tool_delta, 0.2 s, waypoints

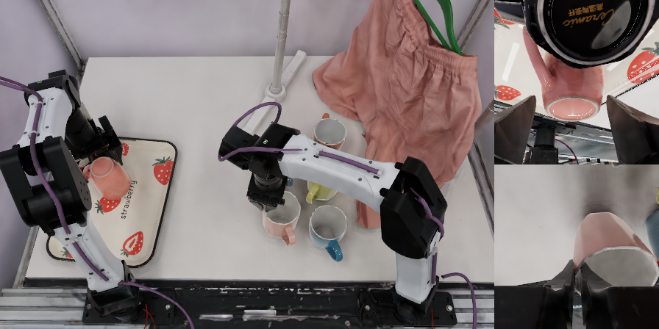R 18 839 375, 5 98 21, 96 1 -27, 7. L -375 848 480, 0 100 -1, 85 0 52, 83. Camera 948, -2 87 50, 100 3 0

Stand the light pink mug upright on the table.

R495504512498499499493 L501502514500500500500
